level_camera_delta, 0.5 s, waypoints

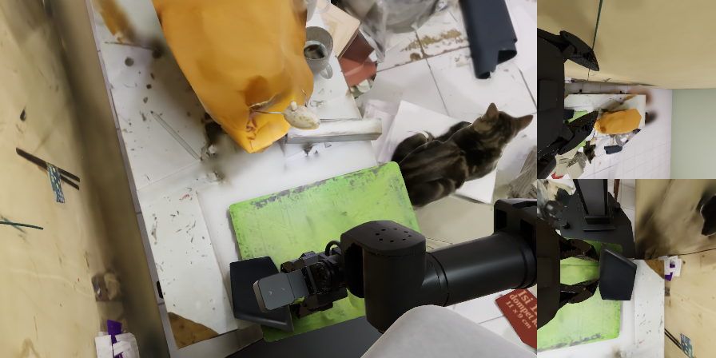R 39 998 48, -32 94 -10, -31 -1 95, 41. L -293 369 159, -17 82 55, 95 0 30, 92. Camera 1029, 0 97 25, 100 0 0

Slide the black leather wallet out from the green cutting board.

R492499498499499500501
